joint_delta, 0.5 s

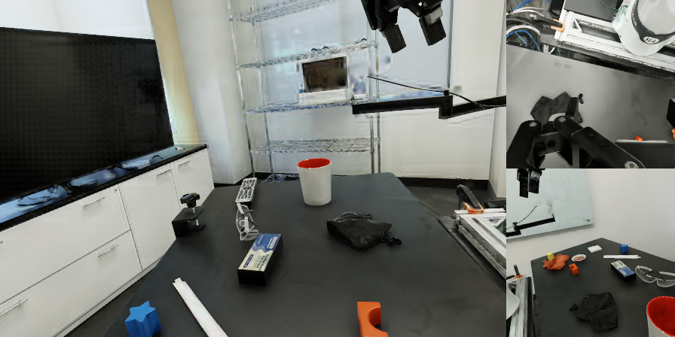R joints -1 -43 -6 -146 -11 81 -19, 217 -73 355, -36 -8 -93, -24 97 1, 87. Camera 371 417 344, 21 -94 -28, -97 -18 -15

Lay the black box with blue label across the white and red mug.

R529573494505488594419500
